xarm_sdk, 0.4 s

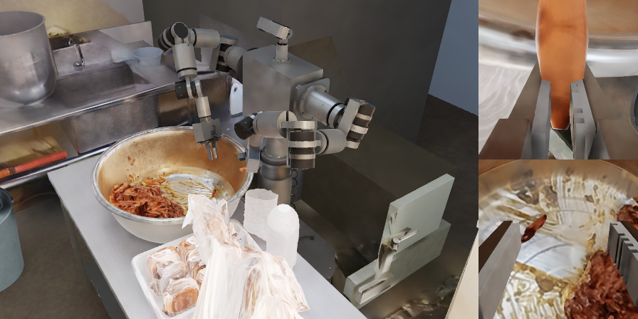R 308 -43 261, 9 47 -88, 85 42 31, 37. L 244 133 271, -7 -30 -95, -58 -76 28, 7. Camera 1127 1361 1354, -46 -68 -56, -83 56 0
right.set_servo_cartesian([308.1, -43.1, 261.2, 160.5, -21.5, 123.6])
right.set_gripper_position(404)
left.set_servo_cartesian([243.7, 133.0, 270.9, 163.6, -6.7, -35.5])
left.set_gripper_position(75)

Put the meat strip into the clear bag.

right.set_servo_cartesian([301.6, -76.7, 200.8, 172.3, -24.9, 85.1])
right.set_gripper_position(403)
left.set_servo_cartesian([211.8, 199.3, 265.9, 179.4, 3.9, -51.8])
left.set_gripper_position(0)
